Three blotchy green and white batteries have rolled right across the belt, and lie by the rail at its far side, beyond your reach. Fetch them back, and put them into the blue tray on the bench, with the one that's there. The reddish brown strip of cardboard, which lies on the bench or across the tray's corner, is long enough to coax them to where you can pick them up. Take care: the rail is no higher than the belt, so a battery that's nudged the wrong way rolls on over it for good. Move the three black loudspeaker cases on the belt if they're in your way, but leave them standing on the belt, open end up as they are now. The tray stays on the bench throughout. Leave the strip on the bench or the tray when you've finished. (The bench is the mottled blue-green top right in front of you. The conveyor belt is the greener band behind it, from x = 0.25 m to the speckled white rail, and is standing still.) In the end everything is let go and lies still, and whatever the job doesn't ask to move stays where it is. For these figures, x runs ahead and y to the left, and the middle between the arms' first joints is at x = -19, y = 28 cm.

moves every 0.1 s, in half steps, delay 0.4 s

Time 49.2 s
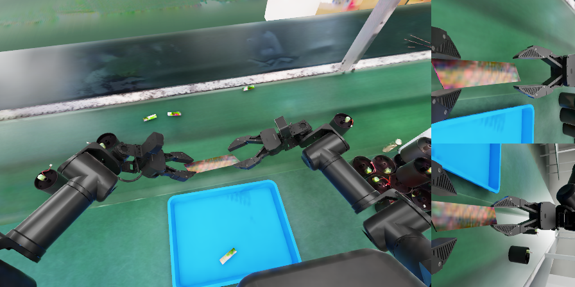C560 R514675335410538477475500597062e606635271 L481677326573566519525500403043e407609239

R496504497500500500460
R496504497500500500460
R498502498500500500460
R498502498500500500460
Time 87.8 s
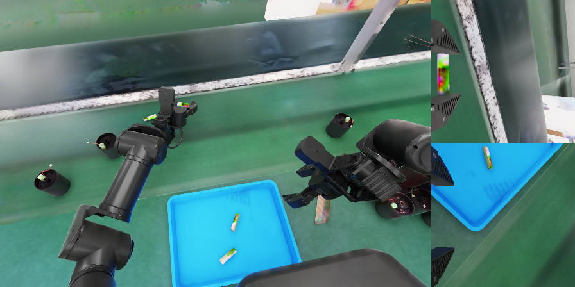C560 R558657303473594520558500581087e647589267 L472669395514552584599501483058e439626258

L595522333481546517490e452484475
L583526318481546517490e454482473
L563536304478544520490e457482471
L548538299478542520490e460482472
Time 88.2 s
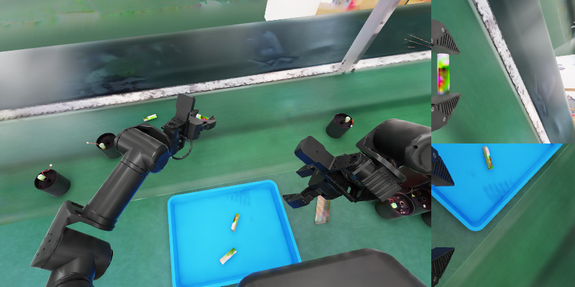C560 R558657303473594520558500581087e647589267 L493667373531562572590504457058e430624253

L531536304480542519490e462482473
L513534311482538519490e466484473
L502526325483534517490e472484476
L494520350485530515490e477486481
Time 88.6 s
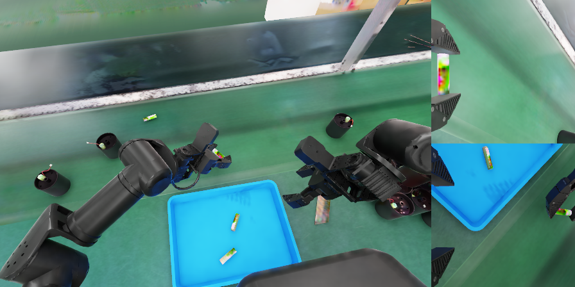C560 R558657303473594520558500581087e647589267 L507674335542577549572505431058e421620248

L488514380488524512490e483488485
L490508411492518509490e488492490
L493504448495510505490e493496495
L497500481e498498500
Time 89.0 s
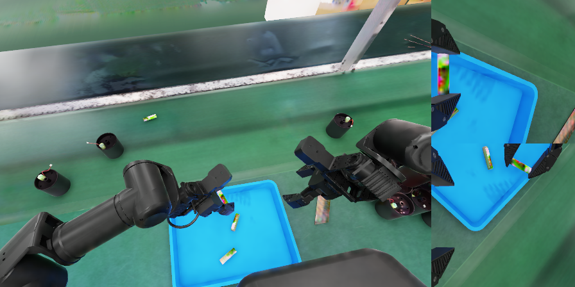C560 R558657303473594520558500581087e647589267 L509681298541587527551502414058e414617243

hold
hold
hold
hold
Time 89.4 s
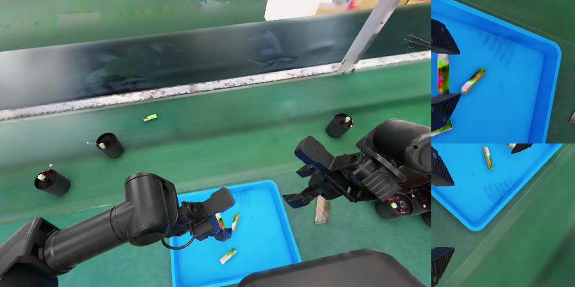C560 R558657303473594520558500581087e647589267 L508682282539591517542500409058e412616240

L500512502
L500524500
L501530496
L501524496
L501524496e497492504
L500528498e497492504
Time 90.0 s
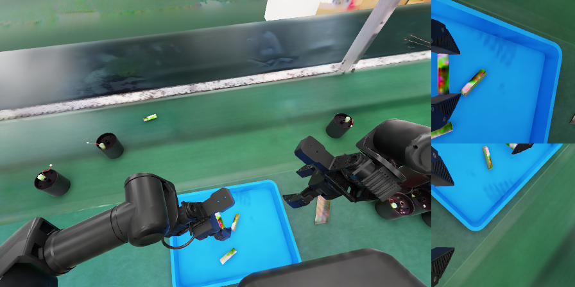C560 R558657303473594520558500581087e647589267 L508683283538591518542500409058e412616240

L498530500
L500524500
L502512498500500500531
L503504496500502500531
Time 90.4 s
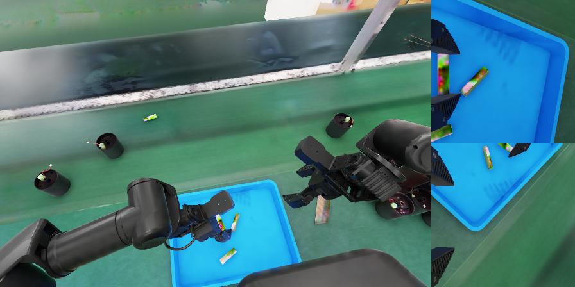C560 R558657303473594520558500581087e647589267 L508689282539591518542500409058e411616239

L502500498500502500528
L502500498500500500515
L502500500500500500505
hold
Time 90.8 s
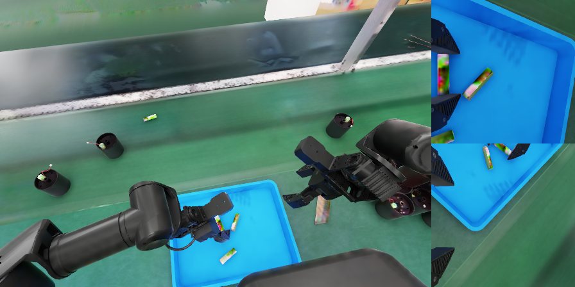C560 R558657303473594520558500581087e647589267 L507692282538591518542500409066e411616239

hold
hold
hold
L500488500
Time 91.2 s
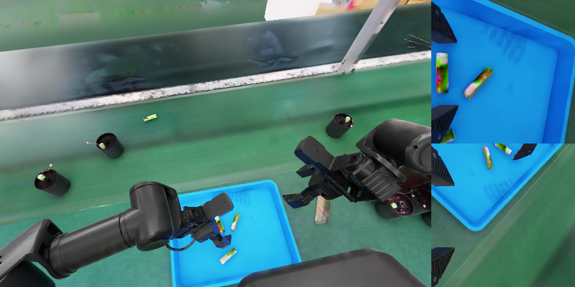C560 R558657303473594520558500581087e647589267 L507692282538591518541500409087e411616239

L500476500
L501468504
L501470504
L501470504
L502468502
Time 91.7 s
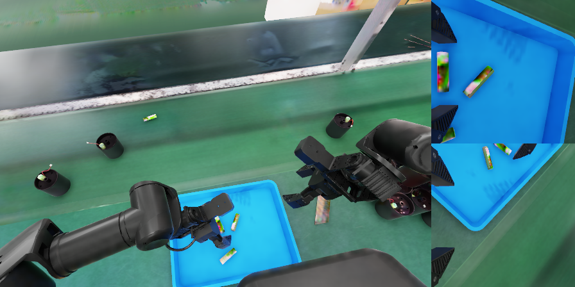C560 R558657303473594520558500581087e647589267 L507692281538591517541500409087e411616240

L501466504e493476513
L501470504e493474513
L499484506
L498496502
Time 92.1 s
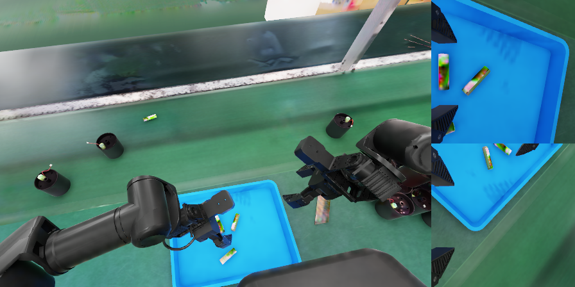C560 R558657303473594520558500581087e647589267 L507686281538591517541500409087e411614241

hold
hold
hold
hold
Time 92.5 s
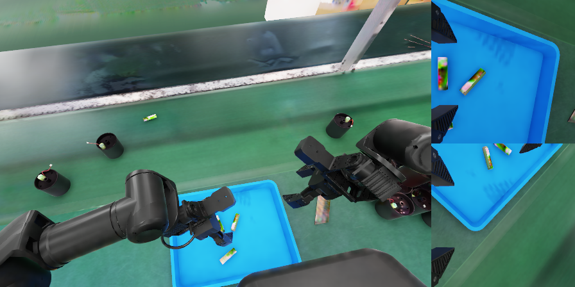C560 R558657303473594520558500581087e647589267 L508681282538591518541500409087e411611243

L500498508500498498500e500500500
L504496531503494496500e504502503
L504494566507486495500e509504508
L506490599512478492500e514508513
L502484629514472490500e517510515
L496480652516468489500e523512521
L486474672519462487500e524512523
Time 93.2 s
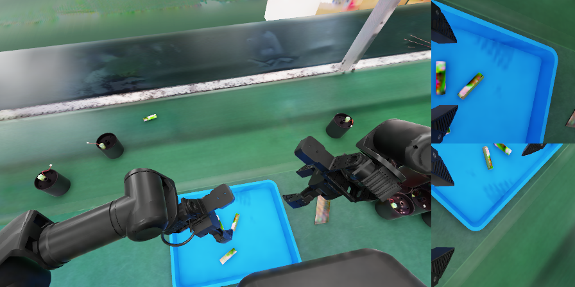C560 R558657303473594520558500581087e647589267 L508681286539590520544501410087e411611243

L470470684519458485500e528514524
L454468691519454485500e530514524
L435466693519452485500e534514527
L418468686519450485500e536516525
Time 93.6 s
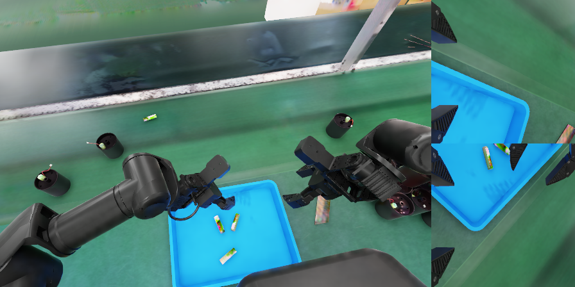C560 R558657303473594520558500581087e647589267 L508677313539584537561507421087e415613247

L398472676519446485500e536516523
L385482659517446487500e538516523
L372494641514446488500e540514524
L364504617512448488500e541514522
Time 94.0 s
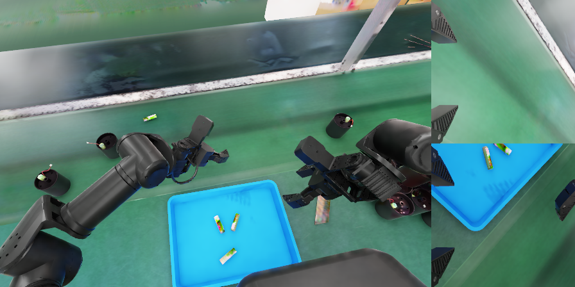C560 R558657303473594520558500581087e647589267 L498670352531573561583509446087e421616252

L359518591510450490500e539514518
L361530570506450491500e539512518
L369542547503454494500e539510518
L381548527501458496500e536508515
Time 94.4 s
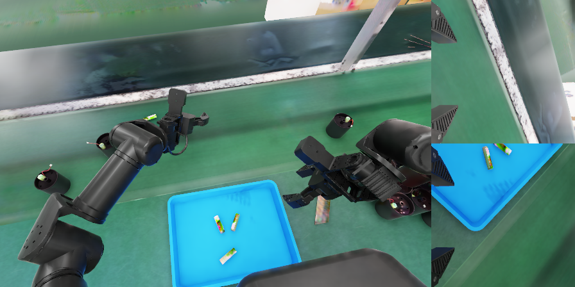C560 R558657303473594520558500581087e647589267 L475665384511562578598506481087e429618257

L393554508499462496500e532508512
L409554497499468496500e529508509
L425552490498472498500e525506507
L441548487496478499500e521504506
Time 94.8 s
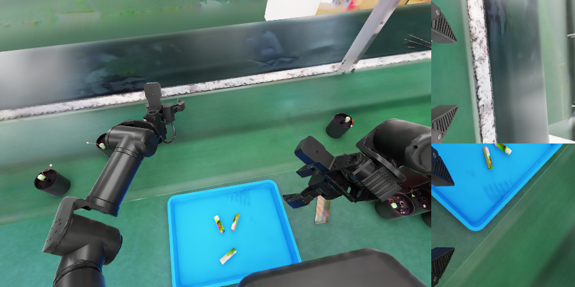C560 R558657303473594520558500581087e647589267 L448670397488558581599501514087e437620261

L460536486496484499500e517504505
L475520491498490500500e508504501
L491510496e502502500
L500506498
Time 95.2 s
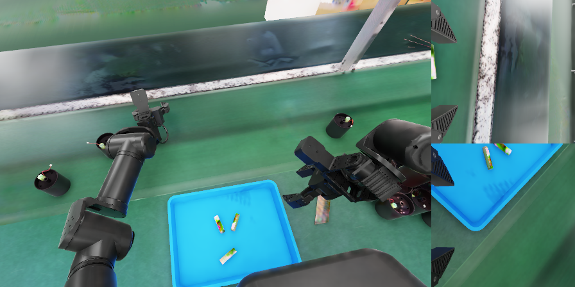C560 R558657303473594520558500581087e647589267 L431680397471558576594500535087e442622263

hold
hold
hold
L500512500
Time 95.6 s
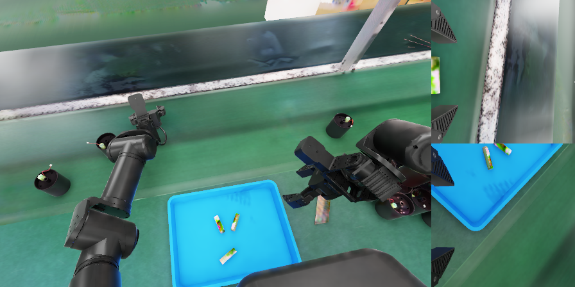C560 R558657303473594520558500581087e647589267 L426684395467559574591501540087e444622263

L502522500
L500528498
L500526498
L498522500
L500520500
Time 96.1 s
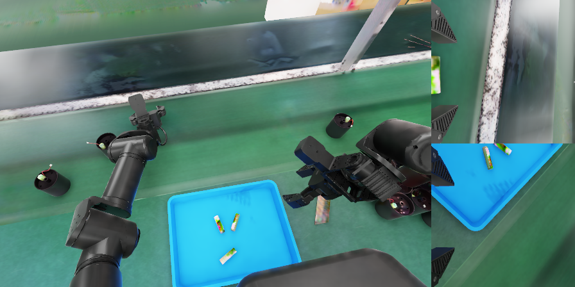C560 R558657303473594520558500581087e647589267 L426685396467559574591500541087e445622264

L498514500
L500508498500500500460
L500502500500500500460
L500502500500500500460
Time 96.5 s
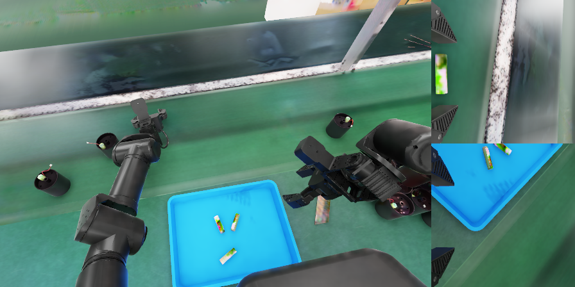C560 R558657303473594520558500581087e647589267 L427689396467559574591500540087e449621266

L498502498500500500460
L500502498500500500460
L498502498500500500460
L498504498500500500460
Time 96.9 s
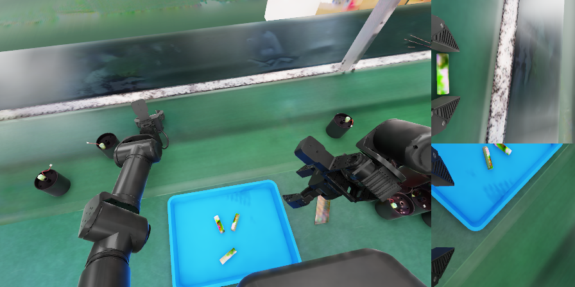C560 R558657303473594520558500581087e647589267 L426691396467559574591500541062e450621266

L500490500
L500476500
L500468502
L502468502
